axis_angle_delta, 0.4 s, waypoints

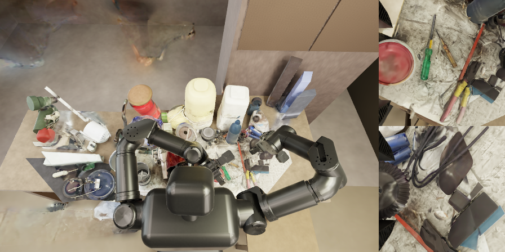R 400 -395 93, 28 7 -96, -62 77 -13, 81. L 230 -152 147, 19 -33 -92, -87 -49 0, 94. Camera -88 2 1229, 49 0 -87, -1 -100 0

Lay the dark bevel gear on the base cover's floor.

right position: -2.0 1.2 1.8; rotation: 0.40 0.07 -0.91 29.0; gripper: 6.8
left position: 0.0 0.0 0.0
